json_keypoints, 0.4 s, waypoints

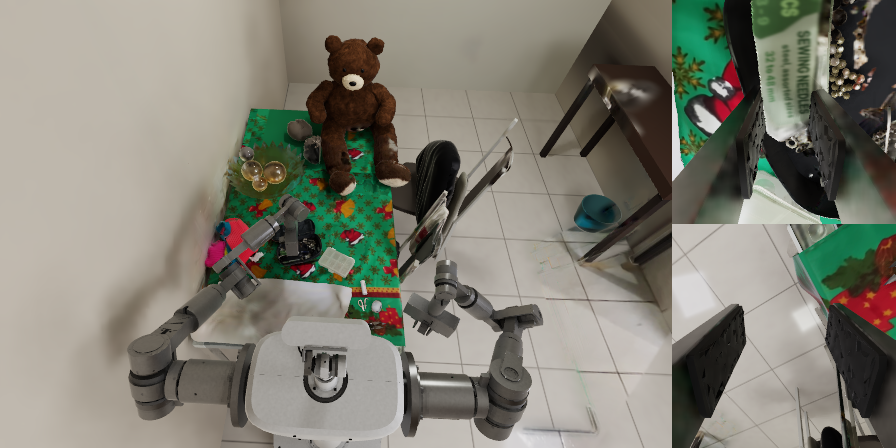R 277 -319 147, 1 0 -100, 50 87 0, 44. L 606 178 66, -9 -3 -100, 99 13 -9, 22. Camera -150 -16 1395, 57 2 -82, 5 -100 2
{"right": {"points": [276.4, -319.3, 266.5, 261.2, -346.8, 146.4, 293.0, -291.6, 146.7]}, "left": {"points": [616.2, 181.5, 185.7, 626.7, 180.7, 64.3, 585.0, 175.3, 68.1]}}

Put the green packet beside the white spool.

{"right": {"points": [277.4, -318.2, 267.5, 262.6, -345.8, 147.3, 294.8, -289.9, 147.8]}, "left": {"points": [618.3, 181.0, 226.9, 627.2, 172.4, 105.9, 589.0, 182.6, 108.9]}}
